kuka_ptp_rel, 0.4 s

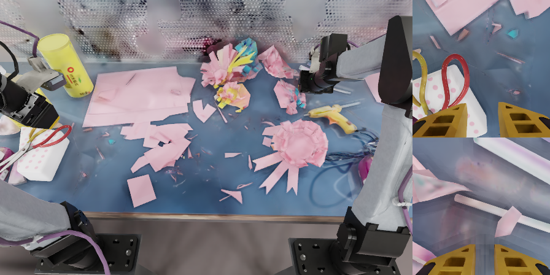R joints -5 124 78 -4 0 1, 529 -315 14, 63 -6 -77, -10 -100 -1, 10. L joints 33 84 71 -68 13 59, 254 391 147, 24 -12 -96, -44 -90 0, 22. Camera -85 11 546, 59 2 -81, 2 -100 -1

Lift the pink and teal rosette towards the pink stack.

R: PTP_REL {A1 3.02, A2 -4.07, A3 -6.68, A4 2.58, A5 1.74, A6 3.25}
R: GRIP(9.6)
L: GRIP(22.3)
